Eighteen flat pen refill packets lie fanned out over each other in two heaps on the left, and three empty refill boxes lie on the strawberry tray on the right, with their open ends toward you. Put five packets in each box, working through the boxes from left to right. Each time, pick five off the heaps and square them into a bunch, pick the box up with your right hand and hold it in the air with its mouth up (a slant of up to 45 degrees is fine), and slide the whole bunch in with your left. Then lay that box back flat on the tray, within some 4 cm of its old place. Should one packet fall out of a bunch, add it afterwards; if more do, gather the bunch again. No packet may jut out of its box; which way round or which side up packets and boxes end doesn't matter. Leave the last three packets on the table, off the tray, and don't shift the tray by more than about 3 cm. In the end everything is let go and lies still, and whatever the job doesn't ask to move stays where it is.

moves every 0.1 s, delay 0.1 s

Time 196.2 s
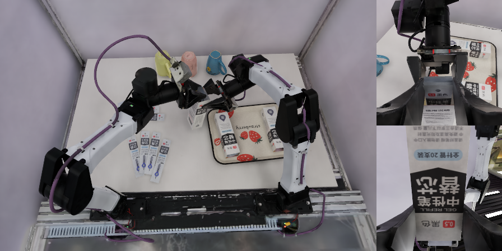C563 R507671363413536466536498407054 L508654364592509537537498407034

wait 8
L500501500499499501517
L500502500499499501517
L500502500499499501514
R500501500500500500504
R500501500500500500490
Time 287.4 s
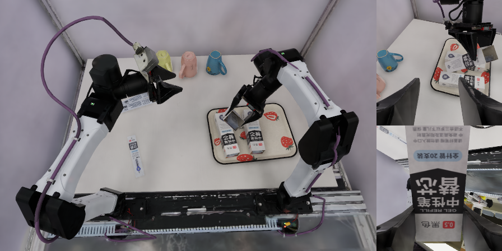C563 R539673344450584480575531441054 L489635358592508539539499408050

R549518502519488483490 L500508494497502501500
R545517502517490484490 L499505495
R549517504518490484490 L499502497
R550517506520489483490
R547517507518490484490
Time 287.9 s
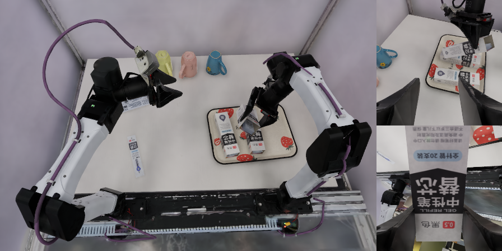C563 R552679343461591490584531455054 L489637356592510537537497407050

R549518508519490483490
R550519511520489483490
R547519510518490484490
R549520511519489483490
R550521513521489482490
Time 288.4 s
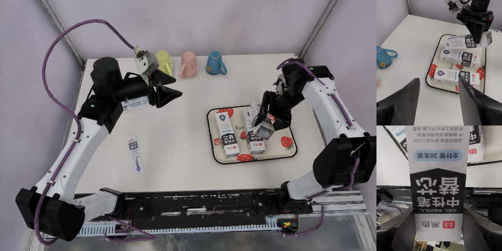C563 R566685344470595503591529469054 L488637356592510537537497407050

R546519513519490483490
R547521514520490482490
R548522517522489482490
R543521515519491483490
R543523516520490482490
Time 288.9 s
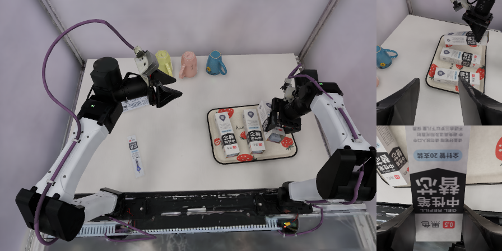C563 R579695343479596517596524485054 L488637356592510537537497407050

R542524519522490481490
R538522518520491482490
R536526519521491481490
R534527524523491481490
R530524523521493482490
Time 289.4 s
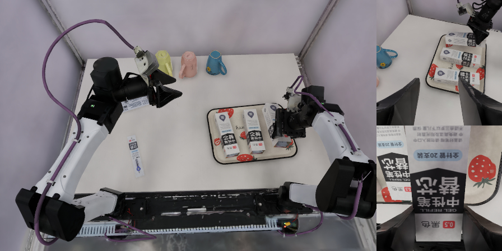C563 R587707344485593533599515501054 L488637356592510537537497407050

R526521522517496485490
R522516526514499488490
R519516523511501490490
R518518518508502491490
R517516515506503492490
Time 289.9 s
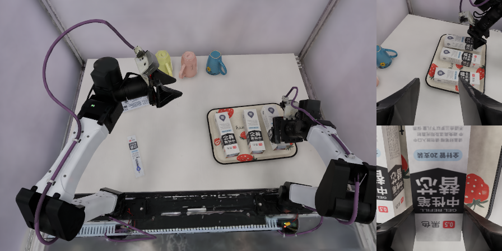C563 R589718346488590541599510508054 L488637356592510537537497407050

R516513514506503492490
R516508514505503492490
R516507512504504493490
R512505507503503493490
R510504503503502493490
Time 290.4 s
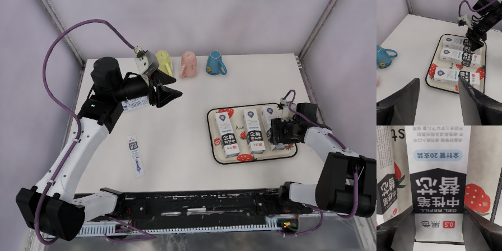C563 R589721348488589544599508509054 L488637356592510537537497407050

R507503500502502494490
R506503497501502494490
R504503496501501494490
R503504494500501494490
R503504495499501494490
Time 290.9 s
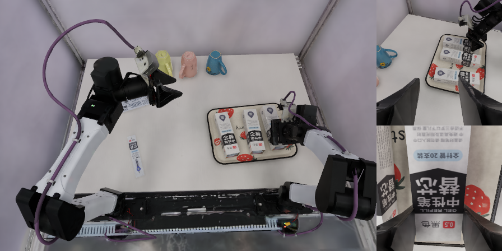C563 R589721348489588547599507510054 L488637356592510537537497407050

R504504496498502495490
R505504497498502495519
R506504497498502496519
R506504497498503496517
R506502499499503496500
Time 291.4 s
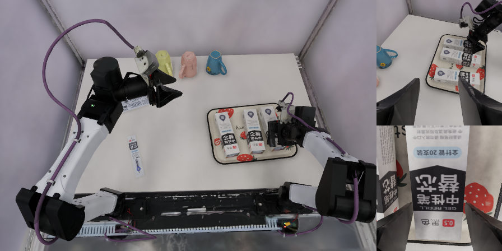C563 R589722346489588546599506511072 L488637356592510537537497407050

R506502500500503496500
R505501501500502497500
R504500501
R503499503
R501499503
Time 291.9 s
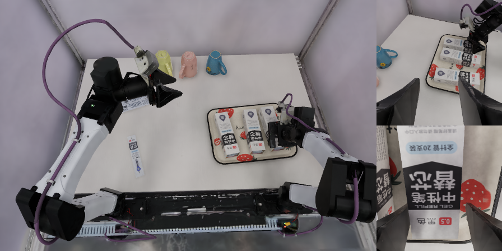C563 R590723346493589545599503510072 L488637356592510537537497407050

R501499503
R500499503
R500499503
R500499502
hold
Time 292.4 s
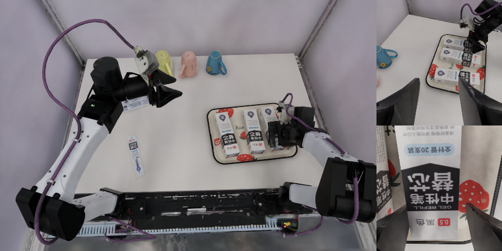C563 R590722346494589546600503509072 L488637356592510537537497407050

hold
R500484501
R500469501
R500452501
R500438503
R499440499
R498450493
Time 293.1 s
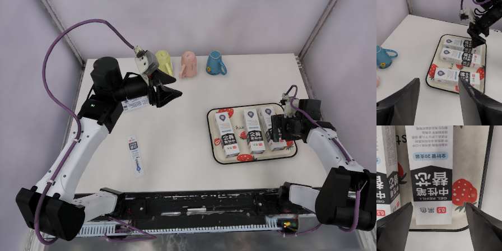C563 R591707350494587549600501509072 L488637356592510537537497407050

R497471488495500501500
R497485488495500501500
R498493489496500501500
R499493493
R499492497
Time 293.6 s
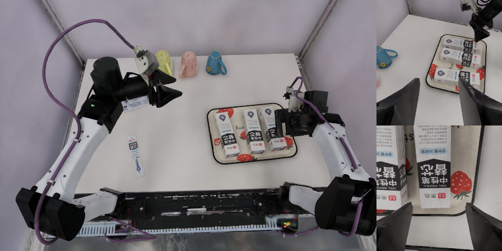C563 R590702347494589545600503509072 L488637356592510537537497407050

R500491499
R500491500
R500492501
R500496501
hold
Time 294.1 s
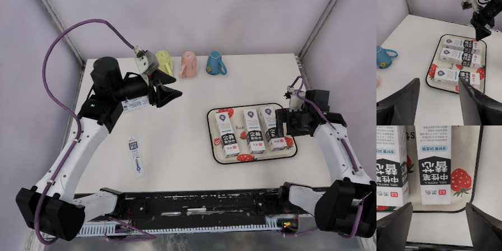C563 R590700347494589546600502509072 L488637356592510537537497407050

hold
hold
hold
hold
hold
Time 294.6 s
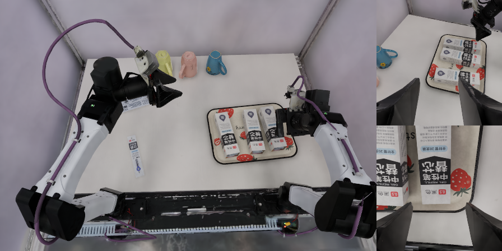C563 R590700347494589546600502509072 L488637356592510537537497407050

hold
hold
hold
hold
hold
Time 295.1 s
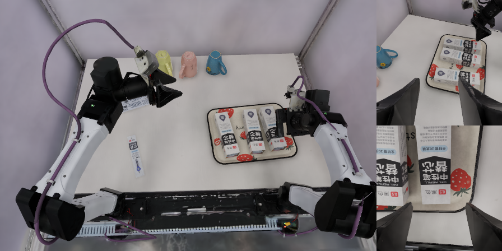C563 R590700347494589546600502509072 L488637356592510537537497407050

hold
hold
hold
hold
hold
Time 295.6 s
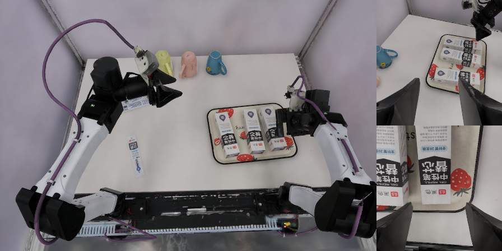C563 R590700347494589546600502509072 L488637356592510537537497407050

done
